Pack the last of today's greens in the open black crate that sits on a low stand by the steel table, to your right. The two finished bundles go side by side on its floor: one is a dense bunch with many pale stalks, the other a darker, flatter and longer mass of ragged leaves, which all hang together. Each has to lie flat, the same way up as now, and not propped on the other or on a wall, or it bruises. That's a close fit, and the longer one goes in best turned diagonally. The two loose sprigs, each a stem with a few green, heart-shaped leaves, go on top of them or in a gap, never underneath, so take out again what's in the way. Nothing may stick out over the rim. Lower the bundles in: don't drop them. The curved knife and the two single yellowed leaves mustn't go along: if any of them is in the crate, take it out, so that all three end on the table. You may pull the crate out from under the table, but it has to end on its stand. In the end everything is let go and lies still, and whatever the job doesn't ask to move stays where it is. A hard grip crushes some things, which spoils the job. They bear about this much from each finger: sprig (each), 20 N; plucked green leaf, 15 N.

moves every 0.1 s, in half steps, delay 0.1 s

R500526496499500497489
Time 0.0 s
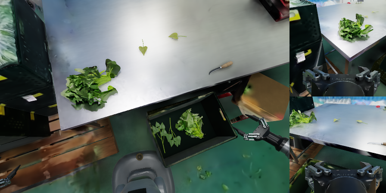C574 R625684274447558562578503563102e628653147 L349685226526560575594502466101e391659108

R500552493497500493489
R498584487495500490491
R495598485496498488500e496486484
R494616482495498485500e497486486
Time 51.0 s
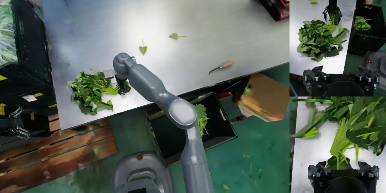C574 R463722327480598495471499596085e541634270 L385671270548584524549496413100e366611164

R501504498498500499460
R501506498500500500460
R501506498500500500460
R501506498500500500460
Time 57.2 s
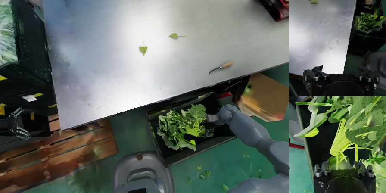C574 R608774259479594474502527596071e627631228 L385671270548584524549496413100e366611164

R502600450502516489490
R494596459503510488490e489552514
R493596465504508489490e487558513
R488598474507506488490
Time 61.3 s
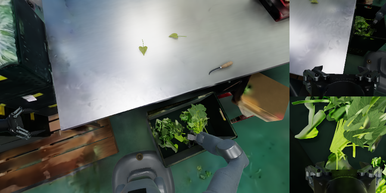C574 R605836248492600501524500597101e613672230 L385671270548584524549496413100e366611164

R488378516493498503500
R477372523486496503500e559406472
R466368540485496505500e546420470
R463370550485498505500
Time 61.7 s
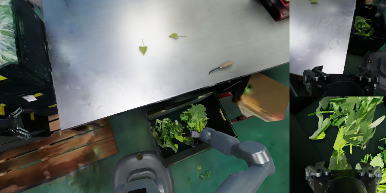C574 R604811251491599492522510597101e623654228 L385671270548584524549496413100e366611164

R460374555482496503500
R461374556483494501500
R465374554483494501500e509468494
R466372545482496503500e507476492
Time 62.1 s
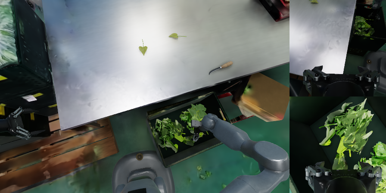C574 R598789259491597478518523596101e627644227 L385671270548584524549496413100e366611164

R466372538482498503500
R469370533483496501500
R472382523487496502500
R476394513490496501500
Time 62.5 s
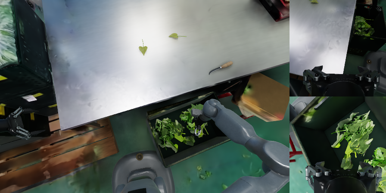C574 R591763264491593464516537592101e627639227 L385671270548584524549496413100e366611164

R484416500492498502500
R487434499495498501500
R495466497
R496488502
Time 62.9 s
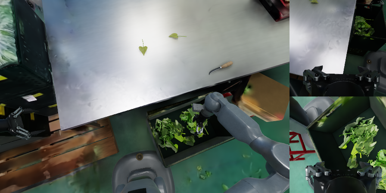C574 R588748264491591459514542590101e628635226 L385671270548584524549496413100e366611164

hold
hold
hold
hold
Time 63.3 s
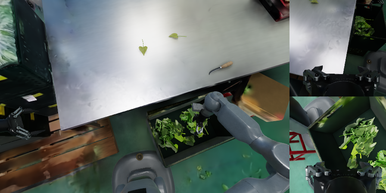C574 R588747265491591459514542590101e628635226 L385671270548584524549496413100e366611164

hold
hold
hold
hold
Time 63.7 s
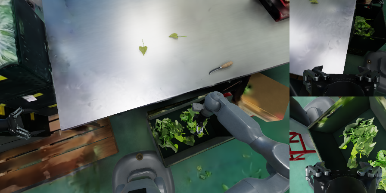C574 R588747265491591459514542590101e628634226 L385671270548584524549496413100e366611164

hold
hold
hold
hold
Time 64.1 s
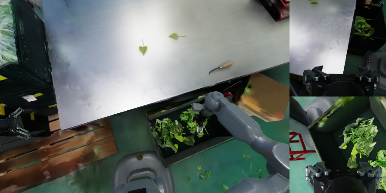C574 R588747265491591459514542590101e628634226 L385671270548584524549496413100e366611164

done
